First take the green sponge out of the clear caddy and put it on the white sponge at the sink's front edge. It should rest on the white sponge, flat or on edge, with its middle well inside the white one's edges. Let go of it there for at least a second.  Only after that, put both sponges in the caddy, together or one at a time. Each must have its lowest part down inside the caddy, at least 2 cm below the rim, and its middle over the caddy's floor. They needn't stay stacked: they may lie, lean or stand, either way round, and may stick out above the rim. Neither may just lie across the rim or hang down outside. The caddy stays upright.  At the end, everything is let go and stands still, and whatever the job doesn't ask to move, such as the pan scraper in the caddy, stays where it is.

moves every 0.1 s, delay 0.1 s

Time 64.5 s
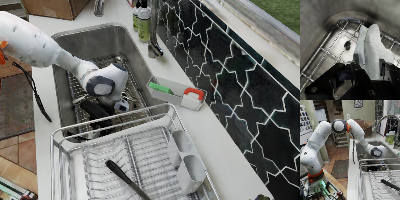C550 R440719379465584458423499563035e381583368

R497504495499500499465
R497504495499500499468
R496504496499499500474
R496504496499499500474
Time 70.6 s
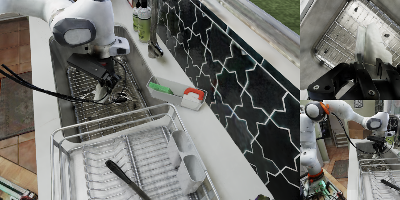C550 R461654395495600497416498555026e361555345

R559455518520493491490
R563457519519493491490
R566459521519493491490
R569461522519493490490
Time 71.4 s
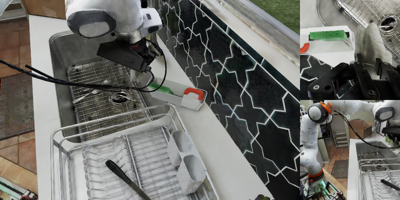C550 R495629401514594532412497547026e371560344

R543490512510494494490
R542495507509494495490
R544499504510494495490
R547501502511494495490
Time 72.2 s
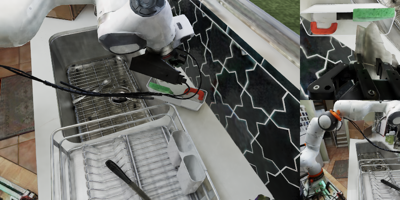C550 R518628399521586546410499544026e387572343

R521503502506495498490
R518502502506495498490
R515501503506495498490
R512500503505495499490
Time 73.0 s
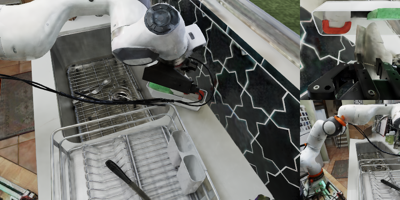C550 R527632397523584550410500543026e393579342

R504497504504495499490
R502496505504495499490
R500495506504495500490
R500495505504496500490
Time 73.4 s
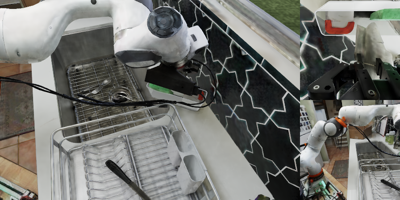C550 R528632397524583550409500543026e395581342

R500496505504496500490
R501497503503497500490
R501499502
hold
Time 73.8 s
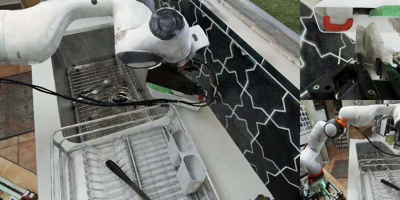C550 R528631397522582553408499540026e395582341

hold
hold
hold
hold
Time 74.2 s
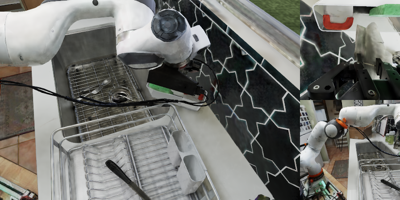C550 R529631398522581554408499539026e396583341

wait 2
R501513503501500499490
R503523506
R505531508502501499490
R505526506
R504524503
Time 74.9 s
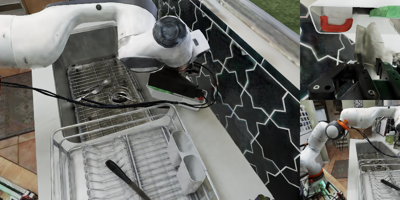C550 R529636400521581555408498539026e397585341

R502520500
R500517499499501499490
R499516499
R499514499
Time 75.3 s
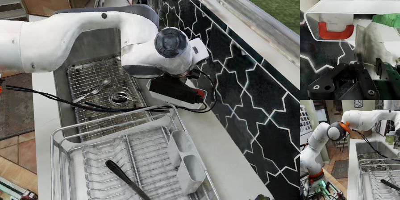C550 R530642400521581555408497539026e398587342

R500513499
R500513499
R499513499498501499490
R499513499
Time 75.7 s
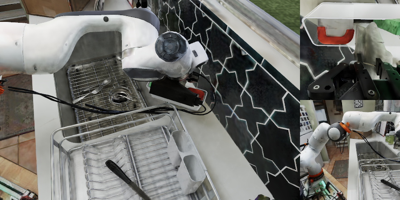C550 R530645400521581555408497539026e398587342

R499510499
R499508499
R499506499
R499506499
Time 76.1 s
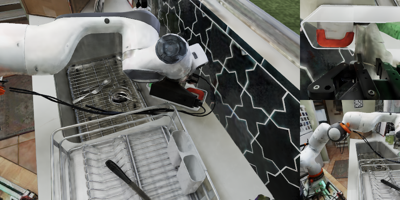C550 R530646400520581555408497539026e398588342

R499506499
R499506499
R499506499
R498505498
R497505497
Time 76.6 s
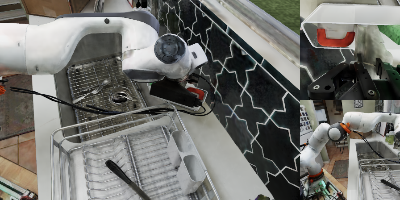C550 R530647401522581554408498539026e398587342

R497505497
R497505497
R496505495
R495505494
R495505494
R495505494
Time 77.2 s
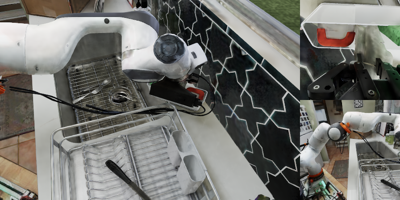C550 R530647401522581554408499540026e398587342

R495505494
R495505494
R495505495
R495505496
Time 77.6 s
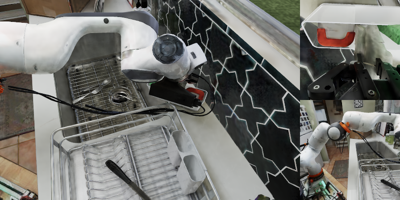C550 R530647400523581554408499540026e398586342

R496505496
R496505496
R496505496
R495504494
R494504492
R494504493
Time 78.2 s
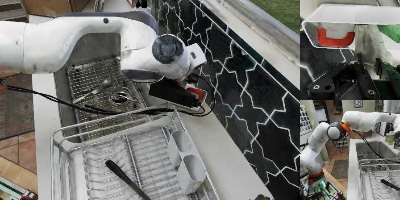C550 R530647400523581554408499540026e397586342

R495504493
R495504494
R495504494
R495504494
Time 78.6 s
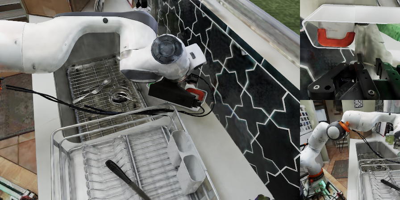C550 R530647399523581554408500540026e397585342

R495504494
R495504495
R496504495
R496504495
R496504495
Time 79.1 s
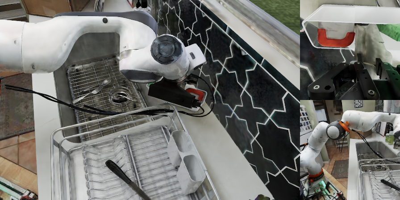C550 R530647399523581554408500540025e397585342

R496504495499500501521
R496504496499500501521
R496504496499500501521
R498502496499500501513
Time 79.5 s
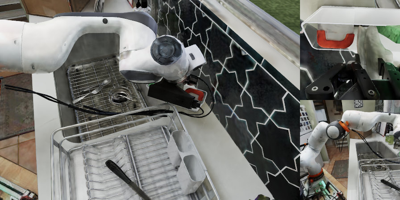C550 R529648399523581554408499540037e397585342

R499497498
R501493499
R501492500
R501493500
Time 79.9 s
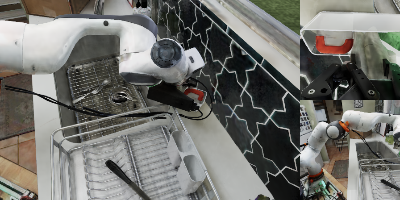C550 R529649398522582553408499540046e397584342

R500495500
R500498501
hold
hold
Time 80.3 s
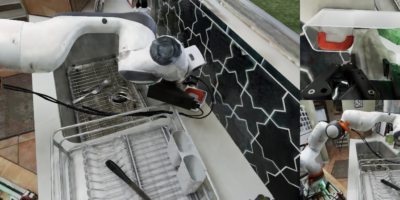C550 R529647398523582553408500540046e396584342

R498491497
R497482493
R496470489501500500511
R495461487501500500511
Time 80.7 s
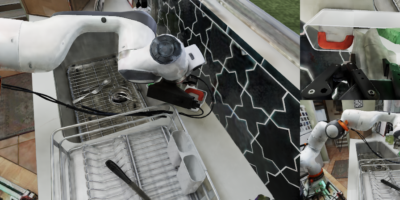C550 R528646397522582553408500539047e396583341

R493450484501501501540
R492444483500501501531
R494458488500501501531
R497474494500501501521
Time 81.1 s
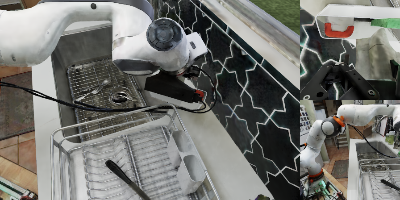C550 R526632392522582553408500539072e393578339

R500491499501501501512
R502502501
R503504502
R503504502
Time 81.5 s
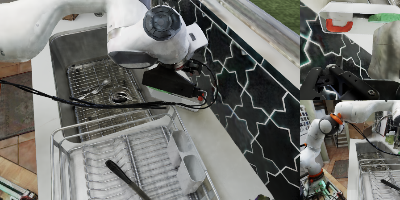C550 R525626391522582553408500539088e392576338

R503504502
R503502502
R503501502
R503499502
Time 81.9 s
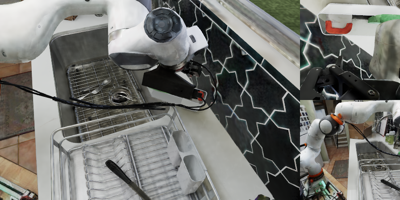C550 R525628391522582553408499540088e392576338

R503498502
R503497502
R503498502
R502499501
